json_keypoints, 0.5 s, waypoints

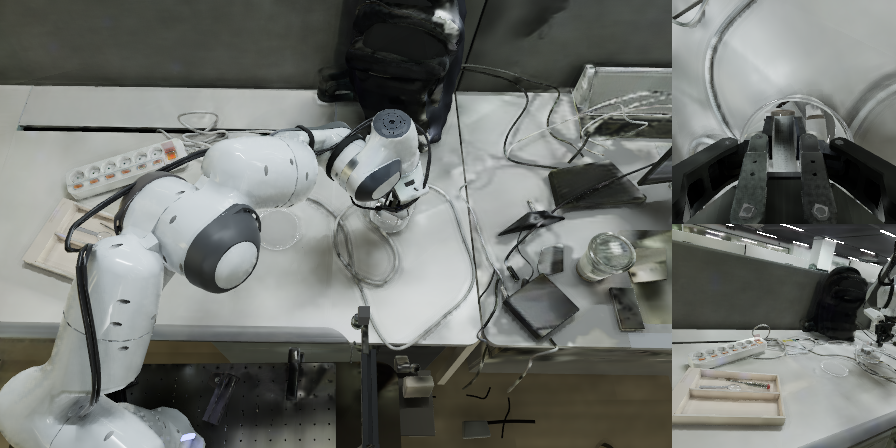R 539 -531 94, 6 -21 -98, -89 42 -15, 21. Camera -40 -352 1150, 44 -1 -90, 0 -100 1
{"arm": {"points": [531.7, -506.6, 211.4, 557.5, -540.0, 97.3, 521.1, -522.8, 91.3]}}

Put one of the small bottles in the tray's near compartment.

{"arm": {"points": [519.4, -494.9, 253.4, 537.9, -524.8, 137.6, 510.1, -511.5, 133.9]}}
